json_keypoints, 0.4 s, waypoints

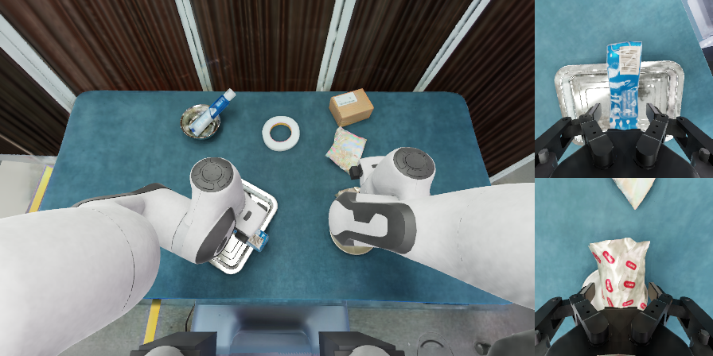R 396 -257 51, 1 0 -100, 13 -99 0, 85. L 366 85 67, -1 0 -100, -83 55 1, 72. Camera 179 -8 831, 38 0 -92, 0 -100 -1
{"right": {"points": [395.6, -256.9, 170.6, 389.6, -205.0, 50.5, 403.0, -309.1, 50.7]}, "left": {"points": [366.7, 84.5, 186.6, 327.7, 109.8, 66.8, 404.3, 59.2, 66.3]}}

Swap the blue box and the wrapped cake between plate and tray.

{"right": {"points": [400.5, -254.6, 150.9, 393.6, -203.3, 30.6, 407.5, -307.3, 31.2]}, "left": {"points": [367.6, 87.7, 169.5, 328.2, 112.6, 49.7, 406.1, 63.6, 49.2]}}
